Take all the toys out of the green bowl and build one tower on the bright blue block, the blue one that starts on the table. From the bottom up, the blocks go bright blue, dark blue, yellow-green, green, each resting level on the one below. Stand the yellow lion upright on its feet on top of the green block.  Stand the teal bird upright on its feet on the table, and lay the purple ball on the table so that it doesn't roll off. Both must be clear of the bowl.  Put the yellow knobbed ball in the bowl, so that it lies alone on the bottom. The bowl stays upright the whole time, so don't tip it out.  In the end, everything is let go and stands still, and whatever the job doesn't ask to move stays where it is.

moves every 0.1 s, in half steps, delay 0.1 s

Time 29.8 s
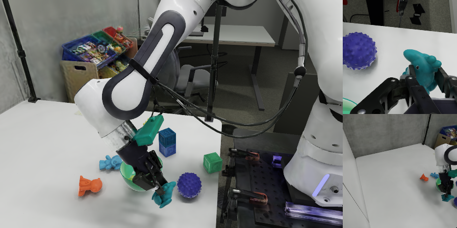C530 R496630366562576480482489402034e541499409

R473618470512502451490
R471590493511506473490
R471554509511508485490
R470524517512508495490
R471508519513506500490
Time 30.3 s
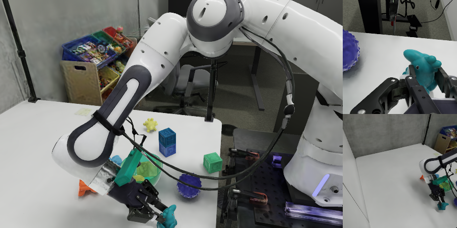C530 R496645359580557482482493402034e525526400

R477504516513504500490
R483506511513502500490
R489508509513502500490
R495510504510500500490
R498510501
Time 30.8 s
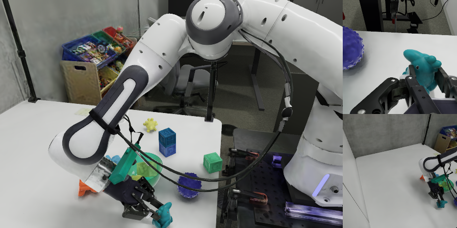C530 R493645361580558482480497402034e525527400

R500506503
R500504503
R501502504
R501500504
hold
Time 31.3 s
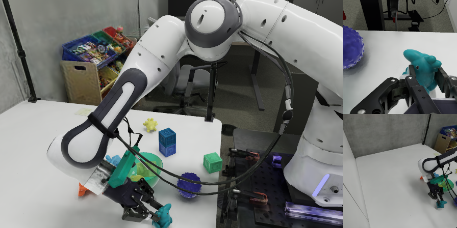C530 R493646361580558484480500402034e524528398

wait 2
R500514503493500504490
R498530507487500506490
R498540504487500506490
R496546501489500506490
R493538495492500506490
R491526492495500507490
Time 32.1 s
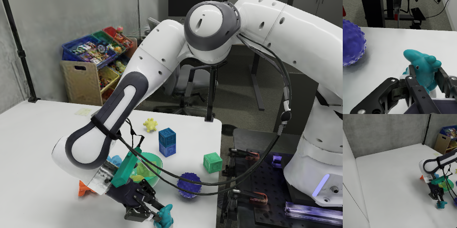C530 R494649363580557482480497402034e524530400

R488516492495500507490
R488510495495500507490
R488510495495500507490
R489510493495498507490
R492508494497498505490
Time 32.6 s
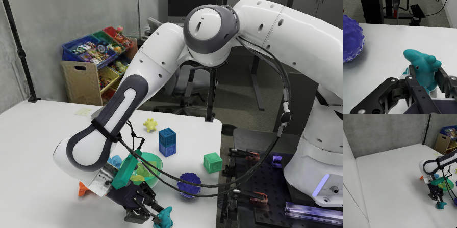C530 R493651362579558481480496402034e524532400

R496506495
R499504496
hold
hold
hold
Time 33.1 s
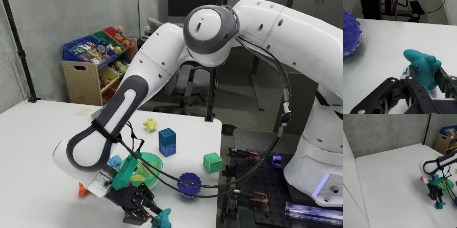C530 R493652362578559481481494402034e524532400

hold
hold
R501498502500500500540
R501498502500500500540
R501498502500500500540
R501498502500500500540
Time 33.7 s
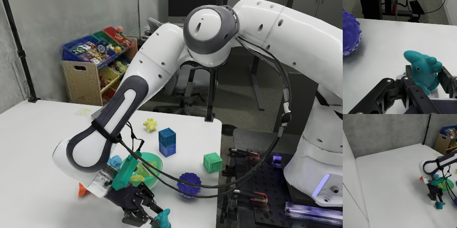C530 R493652361578559481481494402047e524532399

R503498500500500500530
R503498500500500500521
R484472506500500500512
R465448511
R449412526495492504500
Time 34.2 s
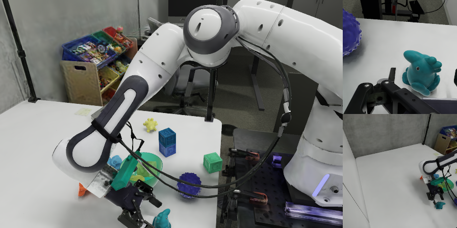C530 R492652361578559481481494402083e524532400

R442382543491482508500
R452384565480464519500
R466396582473448527500
R484412594467438532500
R498424598464432532500
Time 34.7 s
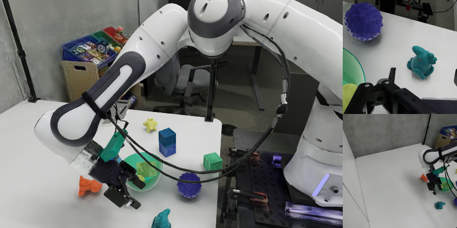C530 R481636370573567488501481402083e526523401

R501440595462432536500e561390546
R502450594462430539500e569392547
R504460593462430539500
R503466591464428538500
R501478590463430540500
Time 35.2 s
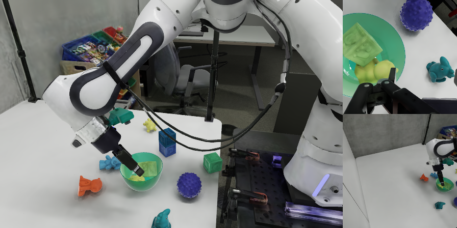C530 R476628387557582498548464420083e536508410

R500490588463430540500
R500500588463430540500
R499508587462430539500
R496512581462432539500
R493514576464434538500e571492558
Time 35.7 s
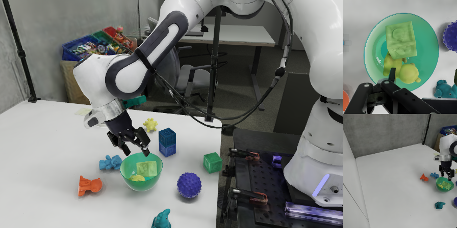C530 R473629405535594496585466460083e549501422

R498528554471450531500e551504546
R501542533479464522500
R500536510487478513500
R496524498494488508500
R491512495497496505500
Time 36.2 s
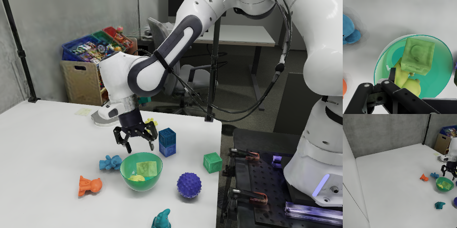C530 R474634414522597489597476489083e558502430

R492502499
R491500502
R493500504
R494500505
R497500505
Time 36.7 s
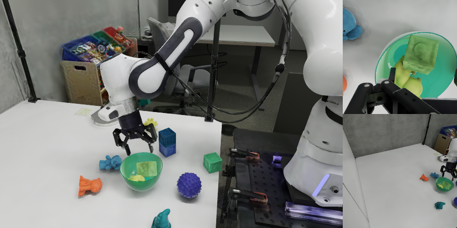C530 R473635413521597489597478491083e558503431

R498500504
R499500506
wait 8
R507520496502498499500
R515542493
R518560490
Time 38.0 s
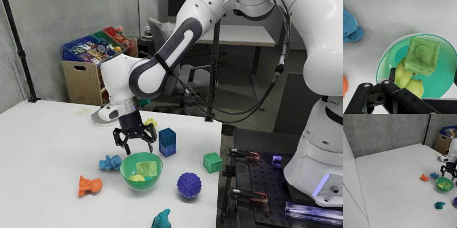C530 R473636414521597489597478490083e557504431

R519572485501498502500
R515572480
R512566480
R506546482
R503528485
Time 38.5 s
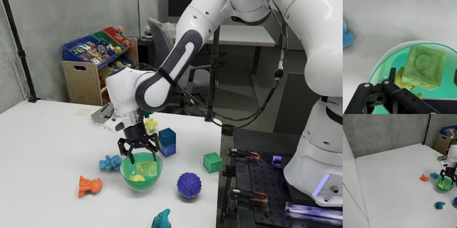C530 R477647414521597490597478493083e555507431

R498514488
R497508490
R497508490
R497508490
R497508490
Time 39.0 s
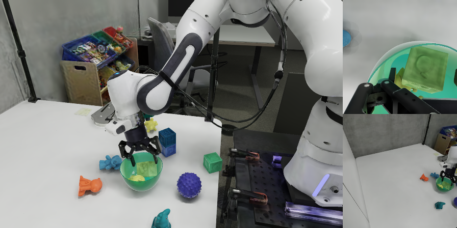C530 R477648413521597490597479492083e555509432

R500508490
R499504493
hold
hold
hold
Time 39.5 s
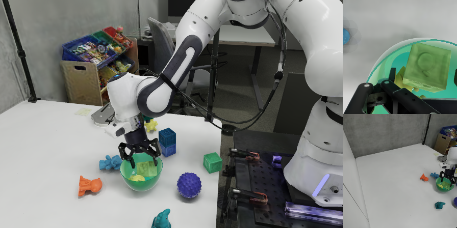C530 R477650412520597490597479491083e554510432

hold
R498498501500500500460
R500498503500500500460
R500498503500500500460
R500498503500500500462
R501498502500500500471
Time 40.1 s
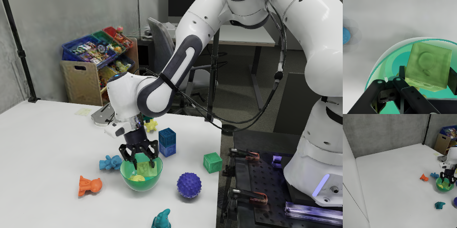C530 R476649412520597490597479491058e554510432

R503500503500500500476
R501500502502500499476
R501468502500500500476
R501438502
R507396505502500499490
R518364509505500496490
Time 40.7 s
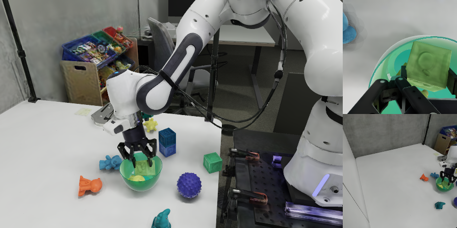C530 R474646412518598489598481491056e556508432

R539348535522512489490
R558344564540520485490
R576358593558532483490
R587370609570542481490e523356377
R592406618577546481490e504388385
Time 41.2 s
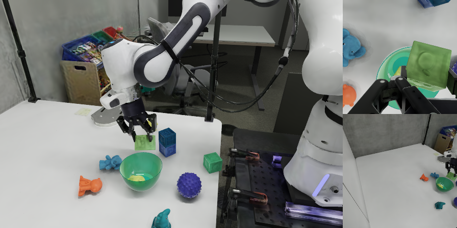C530 R477623422521598503595481475055e562493426

R591436627581548482490
R583472626583548484490
R576500621579548486490
R558530589561536489490
R538548562542526491490
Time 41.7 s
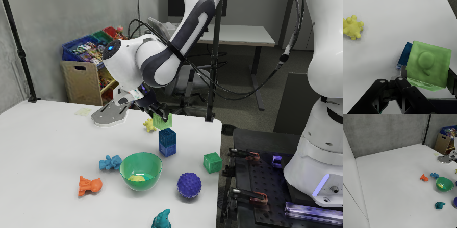C530 R492616445536584540581493441055e559483414

R515540531523516494490
R503524516512510495490
R498506510507506496490
R496494508505502496490
R498490507505502496490
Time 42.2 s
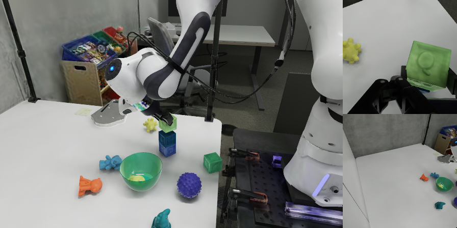C530 R495623450541579546575499434055e554488415

R499492506505502496490
R500494503
hold
hold
R503502497
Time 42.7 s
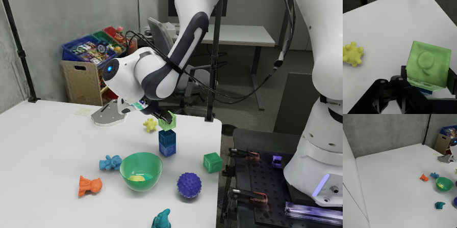C530 R495621451542577548575500434055e554488414

R503502497
R503502497
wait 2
R499518496498500501490
R498532494499500506490
R496540495
R493542498
R488532502501496504490
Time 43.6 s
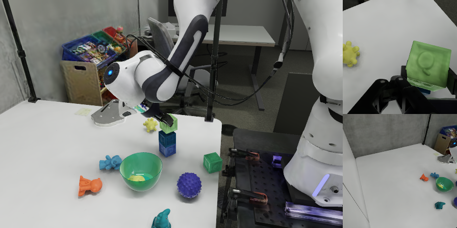C530 R496624450543577547574500433055e553489415

R487520503501494504490
R485512504499494506490
R487506506499494506490
R487504506499494506490
R487504506499494506490
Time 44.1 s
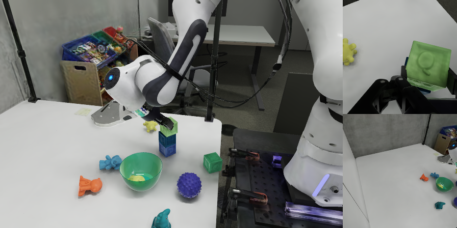C530 R496627450543577547574500433055e551491416

R491504505
R495502504
hold
hold
hold
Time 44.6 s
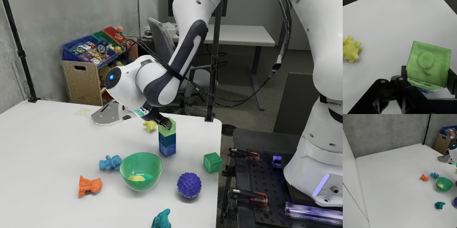C530 R494628451541578548575501434055e551491416

hold
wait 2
R503500497500500500523
R504498499500500500523
R504498499500500500523
R503498500500500500515
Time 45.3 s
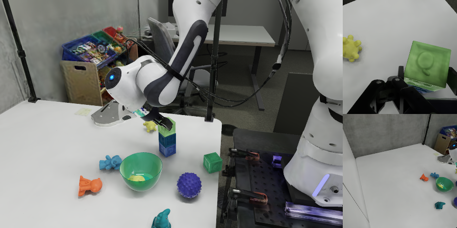C530 R494628451540578548576501435067e551491416

R503496500500500500506
R503496500
R487472485
R475448469
R494422448497508505500
R522404433490518510500
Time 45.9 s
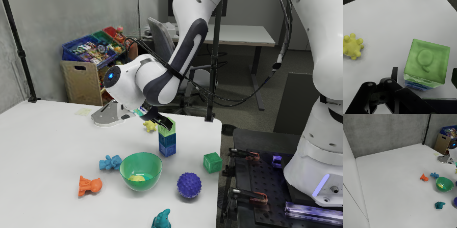C530 R493627450539578548576502435078e552491416

R586410432482530520500
R638422435479540528500
R672470441475546533500
R687508444477548535500
R676554443478546533500e585438449
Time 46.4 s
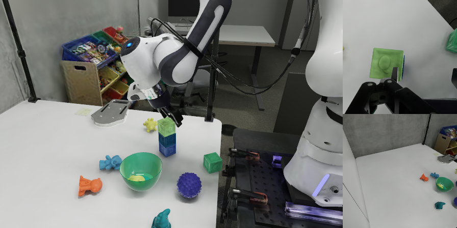C530 R506616437533590529561503421078e568475409

R656586441481542531500e553474485
R630600444482538528500
R607604451482534525500
R571596467487526519500
R543592480490520513500
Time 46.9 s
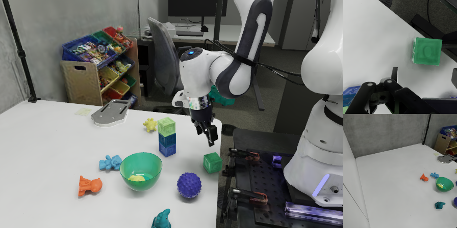C530 R535633428520598510541501409078e578470409

R512566493495512507500
R493544498497506503500
R479524507
R476512512
R479508515
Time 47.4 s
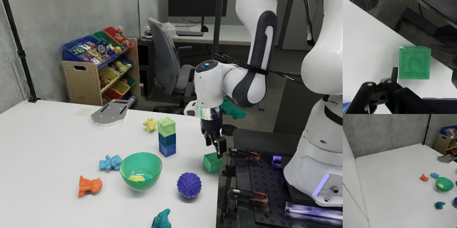C530 R541642425516599504535498406078e578475417

R483506514
R486508511
R494508508
R499506506
R504504502
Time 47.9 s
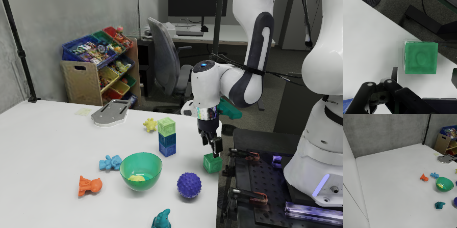C530 R538642426515599505535500406078e576476418

R507500502
R506498501
R504498502
R501496502
hold
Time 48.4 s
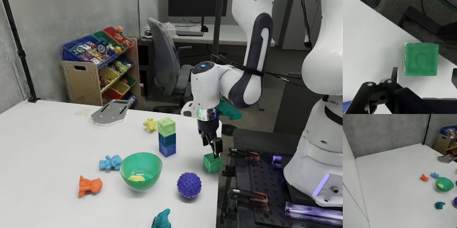C530 R539643426516599505535500406078e576477419

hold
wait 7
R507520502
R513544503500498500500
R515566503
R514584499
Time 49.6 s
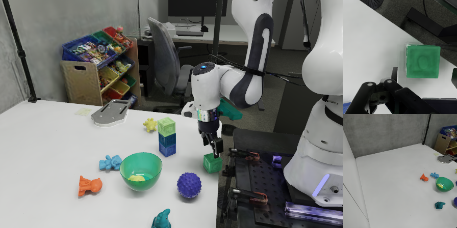C530 R540644427516598508536502407078e575478419

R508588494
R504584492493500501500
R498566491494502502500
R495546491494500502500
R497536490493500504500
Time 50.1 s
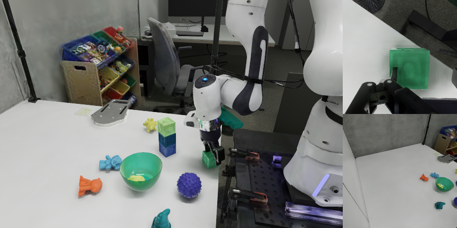C530 R542653429517598509536503407078e572485425

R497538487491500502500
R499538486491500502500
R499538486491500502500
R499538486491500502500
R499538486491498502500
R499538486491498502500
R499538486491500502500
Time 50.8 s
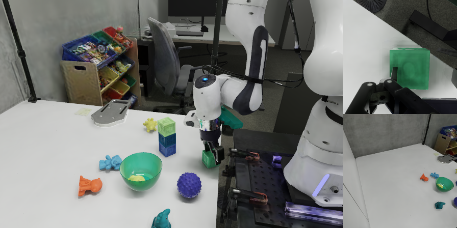C530 R542653429517598510536504407078e571485425

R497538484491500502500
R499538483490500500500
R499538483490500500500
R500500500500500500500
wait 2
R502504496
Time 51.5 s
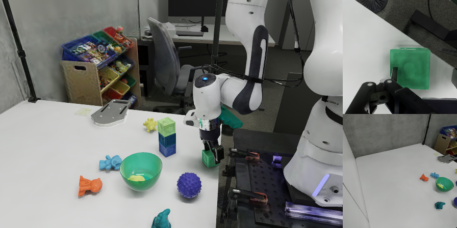C530 R541652430517598511536504407078e571484425

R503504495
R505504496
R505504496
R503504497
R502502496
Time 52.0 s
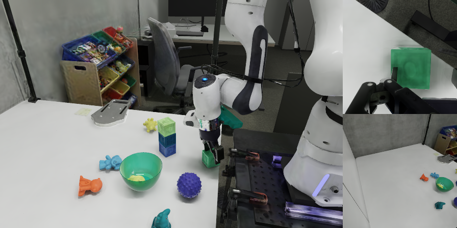C530 R541652430517598511536504407078e571484424

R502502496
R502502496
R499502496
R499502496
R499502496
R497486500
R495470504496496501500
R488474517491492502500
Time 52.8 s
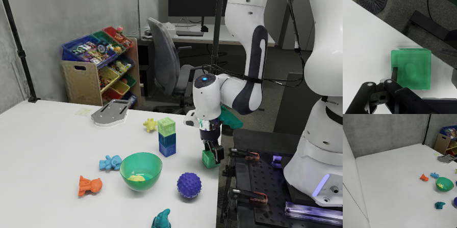C530 R541652429517598510534504406078e571484424

R483480530490488503500
R492502528493490504500
R498526523495492504500
R500542513497494503500
R501556507497494503500
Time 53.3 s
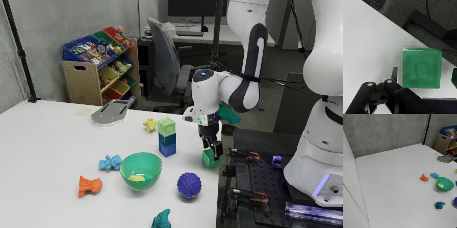C530 R541652433517598507537500407078e573484425

R497546505
R491534505
R488520505
R487510506
R488506507
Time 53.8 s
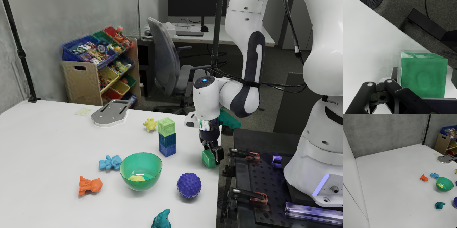C530 R542657433517598505538498408078e571489429

R488504507
R491504505
R494504502
R497504500
hold
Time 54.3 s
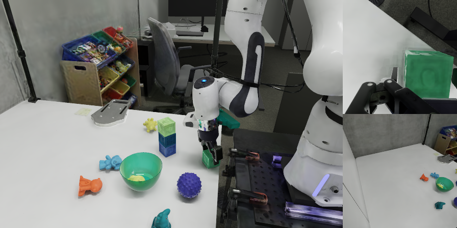C530 R541658434516599506539500408078e571490430

hold
hold
hold
hold
R500498500500500500460
R500498500500500500460
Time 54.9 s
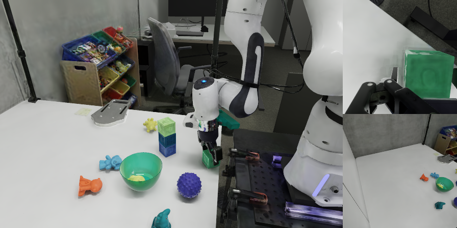C530 R541658434515599506539499408076e571490430

R500498500500500500460
R500498500500500500460
R500498500500500500470
R500498500500500500477
R500498500500500500477
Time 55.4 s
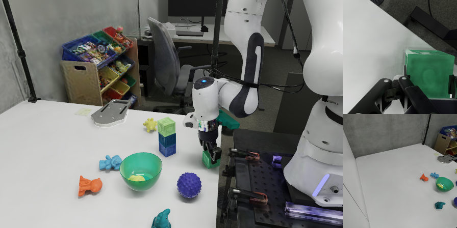C530 R541658434515599506539499408048e572489429

R500466500500500500477
R500436500
R491392505
R489354509500496497490
R481328518502490496490
R479316525505488493490
R478314526505486491490
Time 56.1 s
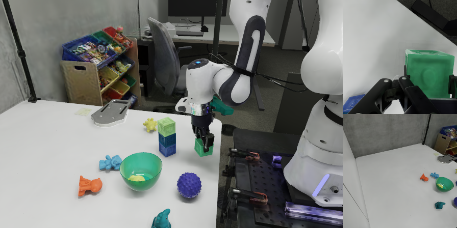C530 R531641435511599503538499408048e578478420

R478318526507484489490
R475326526505484488490
R469334528504484489490
R439374540504480489490
R408410552504478492490
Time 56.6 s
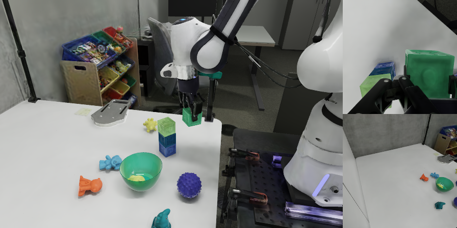C530 R518610441512599507545501411048e583464399

R390468552498478494490
R380514552493480495490e448560613
R407556538489486493490e444570621
R436584526489492493490
R467572514491496492490
